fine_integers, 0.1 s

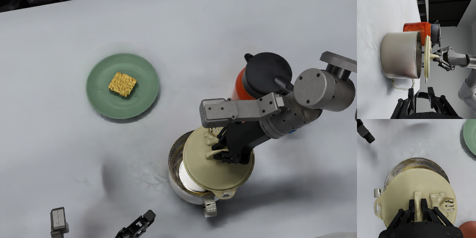R 323 -64 149, 1 57 -82, 99 -10 -6, 12. L 233 98 119, 51 -84 -17, 10 -15 98, 25. Camera 133 61 870, 36 -8 -93, -23 -97 0
32273,-6434,14945,-19673,-17516,-5617,1175,23251,9760,11851,16950,4848,3959,2530

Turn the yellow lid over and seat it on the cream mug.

32267,-4923,14735,-19674,-17405,-5443,0,23259,9737,11867,16957,4863,3948,2606
